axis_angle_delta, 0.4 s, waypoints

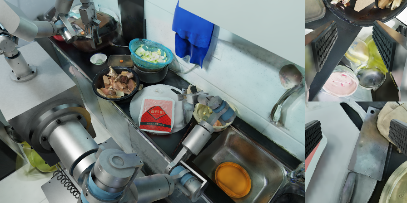R 633 -120 117, 37 64 -68, 88 -48 2, 76. L 401 379 297, 0 0 -100, -84 -54 0, 42. Camera -21 -562 979, 43 47 -77, 74 -67 1

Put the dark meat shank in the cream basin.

right position: -8.3 19.2 -1.6; rotation: 0.69 -0.06 0.73 18.7; gripper: 7.8
left position: 0.1 -0.2 0.0; rotation: 0.66 -0.48 0.58 0.2; gripper: 4.4
